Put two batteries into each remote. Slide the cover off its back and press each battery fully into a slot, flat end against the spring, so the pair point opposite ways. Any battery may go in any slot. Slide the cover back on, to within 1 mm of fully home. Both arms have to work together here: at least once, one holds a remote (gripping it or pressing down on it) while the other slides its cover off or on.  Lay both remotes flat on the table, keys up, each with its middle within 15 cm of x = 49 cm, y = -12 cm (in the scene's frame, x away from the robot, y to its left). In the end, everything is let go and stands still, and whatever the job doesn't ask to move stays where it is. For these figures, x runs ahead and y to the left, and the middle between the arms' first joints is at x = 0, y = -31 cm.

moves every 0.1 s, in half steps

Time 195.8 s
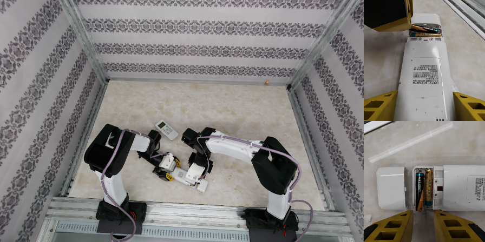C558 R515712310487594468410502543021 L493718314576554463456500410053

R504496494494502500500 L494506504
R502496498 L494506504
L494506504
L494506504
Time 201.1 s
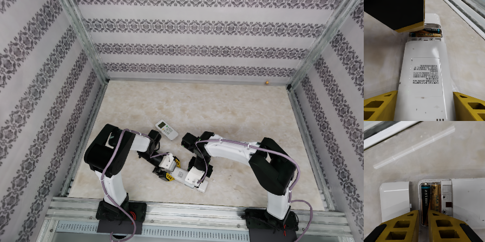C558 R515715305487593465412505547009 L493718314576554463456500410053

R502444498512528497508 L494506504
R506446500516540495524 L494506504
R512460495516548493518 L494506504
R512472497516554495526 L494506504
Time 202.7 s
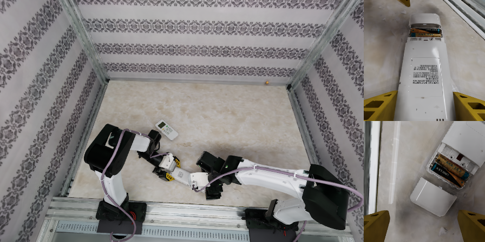C558 R523712298474596497493501600070 L493718314576554463456500410053

R482478525514562531500 L494506504
R480478527514562533500 L494506504
R478476527514562535500 L494506504
R478476529512556535500 L494506504
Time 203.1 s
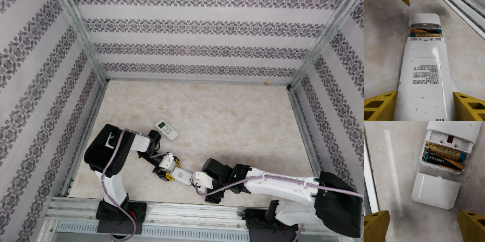C558 R525714297467594505520502598070 L493718314576554463456500410053

R476474532512552533500 L494506504
R472470534514542531500 L494506504
R472468532514532527500 L494506504
R472466530516522525500 L494506504
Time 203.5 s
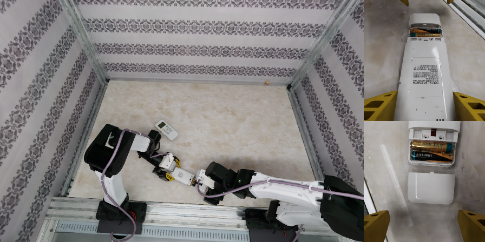C558 R525714297463592511538504593070 L493718314576554463456500410053

R472466530515514521500 L494506504
R472466528517510519500 L494506504
R474468528517508517500 L494506504
R474468528517506515500 L494506504
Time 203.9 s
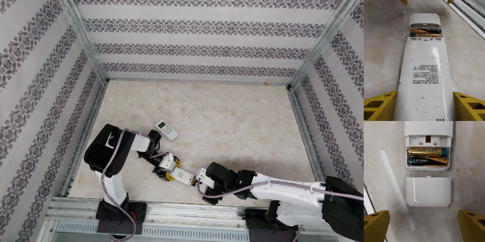C558 R524713298461591514541504591070 L493718314576554463456500410053

R477472523515504513500 L494506504
R485480517511502509500 L494506504
R489488511506500506500 L494506504
R494494504 L494506504
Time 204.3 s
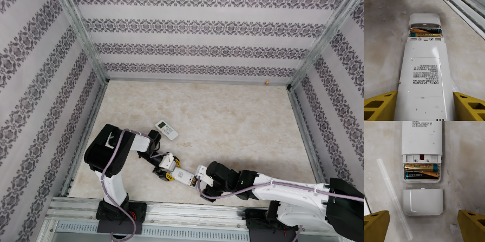C558 R522711301457588519542501591070 L493718314576554463456500410053

L494506504
L494506504
L494506504
L494506504
R496506500 L494506504
R494510500 L494506504
R490520503 L494506504
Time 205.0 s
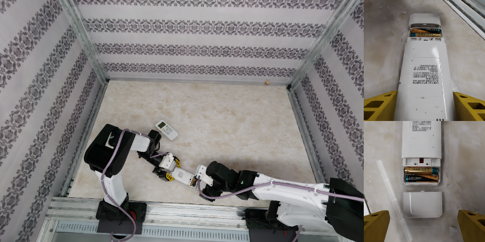C558 R521710301456587520542501591070 L493718314576554463456500410053

R490530503 L494506504
R492536501 L494506504
R496534498 L494506504
R498532498 L494506504
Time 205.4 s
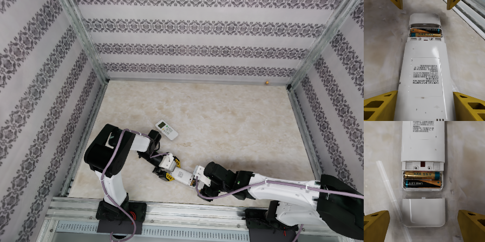C558 R519713302456587520542501591070 L493718314576554463456500410053

R500532500 L494506504
R502532500 L494506504
R504530498 L494506504
R506528498 L494506504
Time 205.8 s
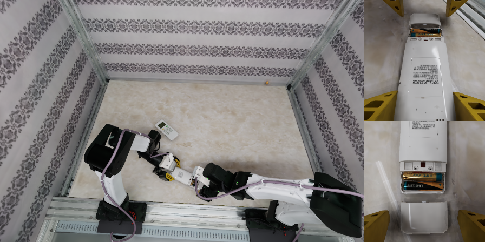C558 R519715302455587520542501591070 L493718314576554463456500410053

R506524498 L494506504
R508522498 L494506504
R508520498 L494506504
R508518496 L494506504
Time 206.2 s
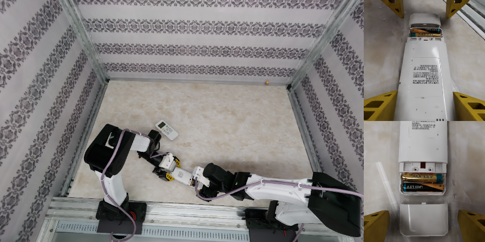C558 R518716302454587520542500591070 L493718314576554463456500410053

R510520495496500494500 L494506504
R510520495496500494500 L494506504
R508518496 L494506504
R504510498 L494506504
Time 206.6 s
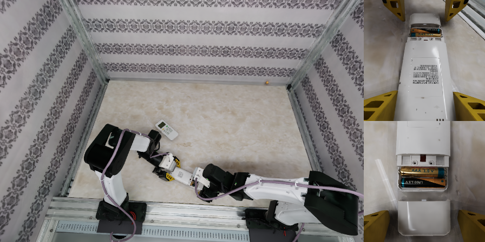C558 R520718301457588519542501591070 L493718314576554463456500410053

L494506504
L494506504
L494506504
L494506504
L494506504
R500500500500500500467 L494506504
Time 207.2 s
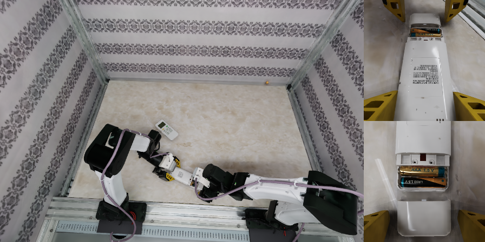C558 R520718301457588519542501591063 L493718314576554463456500410053

R500500500500500500467 L494506504
R500500500500500500482 L494506504
R500500500500500500486 L494506504
R500500500500500500486 L494506504
R500500500500500500486 L494506504
R500492500 L494506504
R500486500 L494506504
R496474502496500502490 L494506504
R494462504494500502490 L494506504
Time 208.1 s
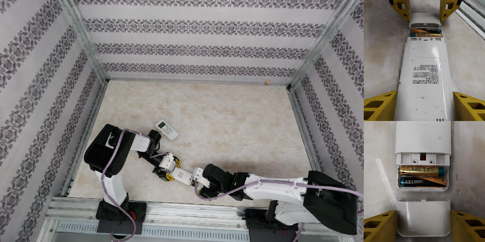C558 R520718301457588519542501591052 L493718314576554463456500410053

R486460507488500505490 L494506504
R483460511485502509490 L494506504
R485470509482502507490 L494506504
R488480503480500505490 L494506504
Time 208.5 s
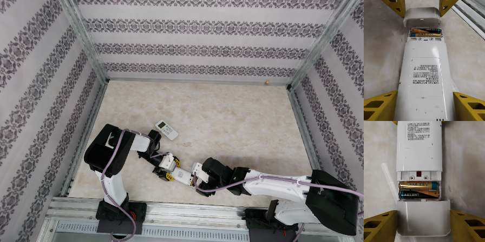C558 R517714304453587516543507590052 L493718314576554463456500410053

R492486497484498503490 L494506504
R492492497482498501490 L494506504
R490492499480498503490 L494506504
R490492501484500501490 L494506504
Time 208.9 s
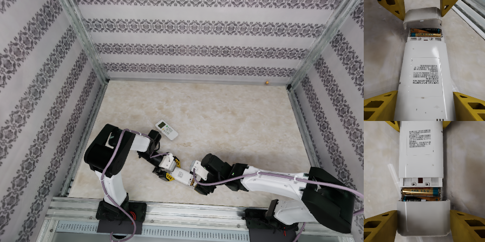C558 R515713305451587510543514589052 L493718314576554463456500410053

R494492498488500501490 L494506504
R498492494490498501490 L494506504
R500494494492498499490 L494506504
R502492496494500498490 L494506504
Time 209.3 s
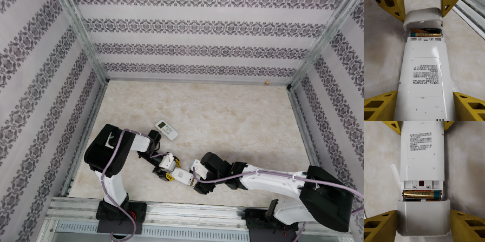C558 R514713305451587508543516589052 L493718314576554463456500410053

R502492496494500498490 L494506504
R502494498 L494506504
R502496498 L494506504
L494506504
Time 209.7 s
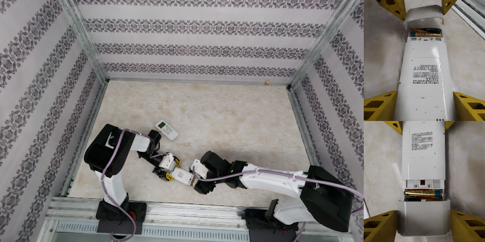C558 R515713304451587506543518589052 L493718314576554463456500410053

L494506504
L494506504
R498496502 L494506504
R498496502 L494506504
R498496502 L494506504
L494506504
L494506504
R498502502 L494506504
R498504504 L494506504
R496510504500502500490 L494506504
R496516506 L494506504
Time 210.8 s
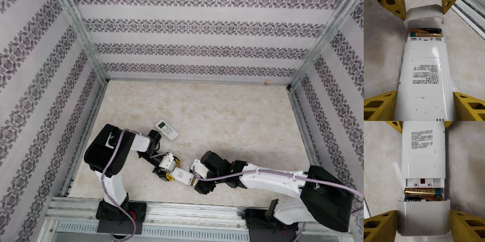C558 R515713304451587506543518588052 L493718314576554463456500410053

R494518504 L494506504
R494516504 L494506504
R492510504 L494506504
R490508503 L494506504
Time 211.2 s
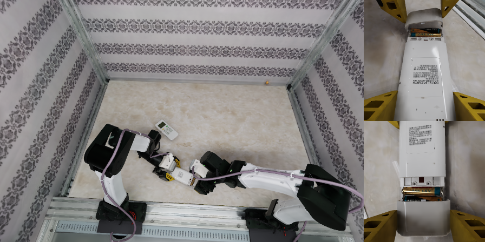C558 R515714304453588505544519588052 L493718314576554463456500410053

R490508499 L494506504
R490508495 L494506504
R490512495506502500490 L494506504
R492514495510500497490 L494506504
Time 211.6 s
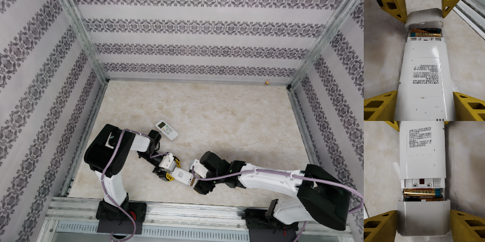C558 R515714304452588505545519588052 L493718314576554463456500410053

R492516497516500495490 L494506504
R496518500519500491490 L494506504
R498520500523500491490 L494506504
R498522500523500491490 L494506504
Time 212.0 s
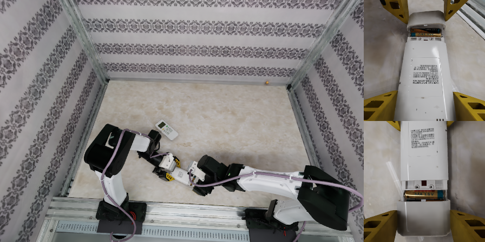C558 R514714304455589512545511589052 L493718314576554463456500410053

R500522500521500491490 L494506504
R500522500518500493490 L494506504
R502522500514500495490 L494506504
R502520500510500497490 L494506504
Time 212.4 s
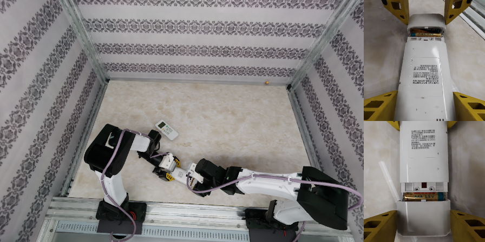C558 R513715304458589517545504589052 L493718314576554463456500410053

R502520498508500498490 L494506504
R502518498506500498490 L494506504
R502518498506500498490 L494506504
R502518498 L494506504
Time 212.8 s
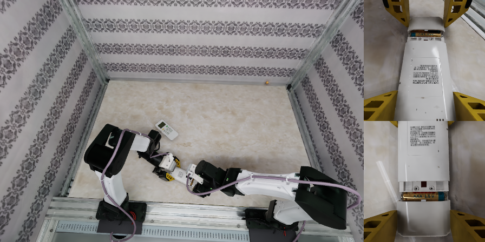C558 R514716304458589519545502589052 L493718314576554463456500410053

R500508498 L494506504
R502504498 L494506504
R504504498 L494506504
R504504498 L494506504
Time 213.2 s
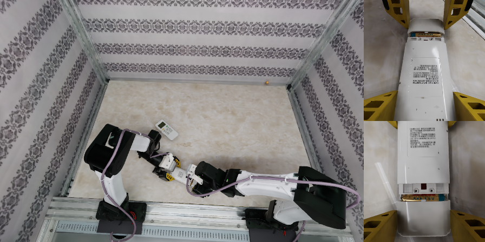C558 R513717304458588520545501589052 L493718314576554463456500410053

R506506498 L494506504
R504504498 L494506504
R504504498 L494506504
R506504498 L494506504
R504504498 L494506504
R504504498 L494506504
R504504498 L494506504
R498504500 L496506502
R492504502 L498506502
R482504507 L498506502
R477502511498500496490 L500506502
R481502509 L500506502
R482500507 L500506502
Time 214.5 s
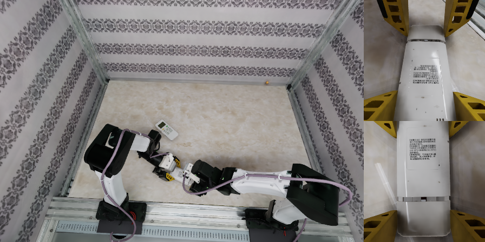C558 R510717305458589520545501589052 L493717314576554463456500410053

R484498507 L500506502
R483498509 L500506502
R486500505 L500506502
R481498509498498498490 L500506502
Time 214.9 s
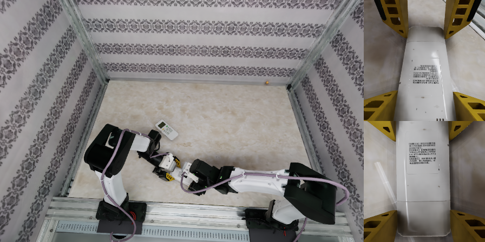C558 R510717306459589519545501589052 L493717314576554463456500410053

R477498511 L500506502
R475498512 L500506502
R475498512 L500506502
R475498512 L500506502
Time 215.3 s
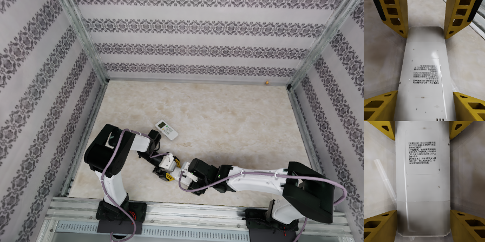C558 R510717306462591518545501589052 L493717314576554463456500410053

R475498512 L500506502
R475498512 L502506502
R475498512 L502506502
R475498512502498506490 L500506502
R475498512502498506490 L500506502
R475498512502498506490 L502506502
R475498512502498506490 L502506502
R475498512502498506490 L500506502
R475498512502498506490 L500506502
R475498512502498506490 L502506502
R475498512502498506490 L502506502
R484500507502498506490 L500506502
R494500500502498506490 L502506502
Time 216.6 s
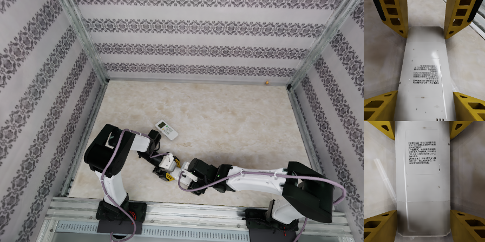C558 R510717306463591518545501589052 L493717314576554463456500410053

R494500500502498506520 L502506502
R494502502502498506520 L500506502
R494498502502498506515 L500506502
R484486507505498510500 L500506502
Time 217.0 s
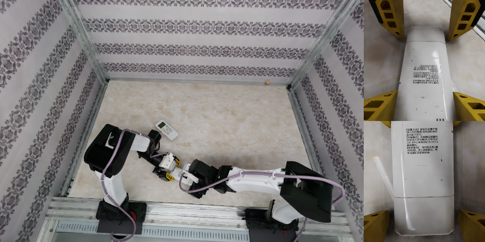C558 R511719305464592517545501589071 L493717314576554463457499410053

R482484507505498510500 L500506502
R484484507504498508500 L500506502
R486478505504498508500 L500508502
R490476503502498506500 L500508502
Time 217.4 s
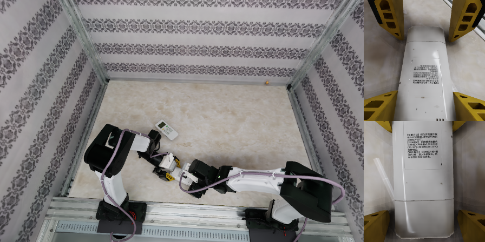C558 R510719306463591518545501589071 L493717314576554463457499410053

R500460498502500506500 L500506502
R508444496502500506500 L500506502
R525424490502500506500 L500506502
R543416483498502504500 L500506502
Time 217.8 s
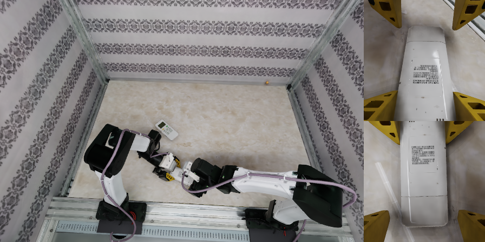C558 R511712305458589520545501589071 L493717314576554463457499410053

R553424489492506504500 L500496502
R560436498486512507500 L500488502
R551456519479520513505 L502470504
R538468534475524520505 L502454504506498502490
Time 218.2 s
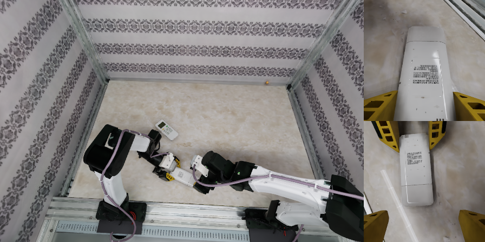C558 R515702307453586521549505587073 L493717314575554463457499410053

R523476545470526526506 L509440513510498495490
R513474547468526532500 L517430523515498487490
R503470554468526538505 L533426540525500476490
R494466559471524544500 L546420555534500466490
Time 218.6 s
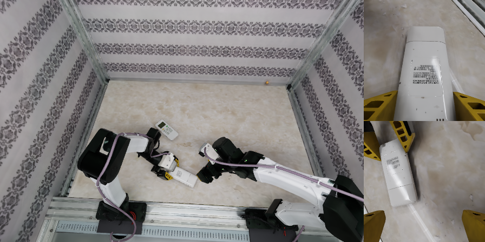C558 R521700317445582517561525575080 L491716315571562467457501410053

R488462565473524546505 L558414568543502455490
R484456569473524550500 L569406582553504447490
R485450575475522552506 L576398585558508440490
R483444579477522554500 L578388587562510436490
